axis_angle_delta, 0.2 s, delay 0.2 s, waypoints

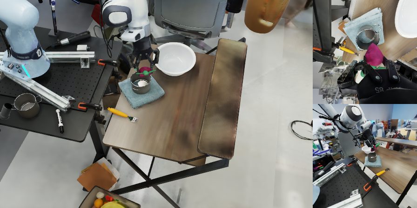R 516 56 157, 20 -35 -91, 88 47 1, 55. Camera 791 -800 1220, -14 55 -83, 96 26 1

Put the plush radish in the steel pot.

position: -1.4 0.0 -3.3; rotation: -0.84 -0.27 0.48 4.9; gripper: 1.5
